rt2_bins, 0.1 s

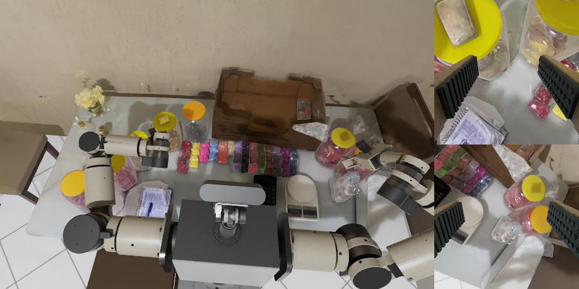R 335 -437 461, 57 -1 -82, 50 -79 35, 76. L 449 345 238, 42 33 -84, 56 -82 -4, 57. Camera -172 32 1280, 52 2 -86, 8 -100 2

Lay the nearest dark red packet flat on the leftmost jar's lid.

0 128 128 128 128 128 128 0 128 114 105 124 139 107 61
